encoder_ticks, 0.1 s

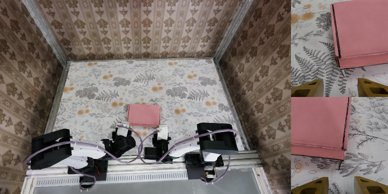R joints 86 96 33 -20 58 79, 160 -83 37, 85 0 -53, 2 -100 3, 23. L joints -74 76 13 10 -50 -42, 185 114 47, 83 -17 -52, -23 -97 -3, 30. Camera -146 25 935, 52 -3 -86, -5 -100 1
3022,3138,2424,1819,2705,2947,23,1203,2908,2201,2163,1484,1573,30

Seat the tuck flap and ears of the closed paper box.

3019,3139,2435,1803,2710,2954,24,1199,2916,2199,2156,1473,1563,29
